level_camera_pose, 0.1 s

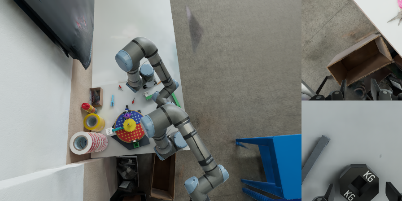R 136 1399 247, 0 100 -1, 67 1 74, 80. L 273 1158 -308, 0 100 0, -59 -1 -81, 41. Camera 1429, 0 96 26, 100 0 0
R534850312500600499567501574080 L568790173500600500441499419041

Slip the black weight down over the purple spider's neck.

R534852312500600499567501574080
